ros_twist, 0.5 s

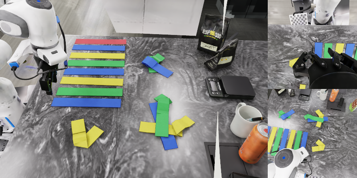R 244 -87 94, -13 2 -99, 15 99 0, 66. Camera 472 -766 711, 11 71 -70, 99 -14 1

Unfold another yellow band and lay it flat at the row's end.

twist: {linear: {x: 0.059, y: -0.062, z: 0.001}, angular: {x: -0.11, y: -0.08, z: -0.77}}
gripper: {position: 0.067}
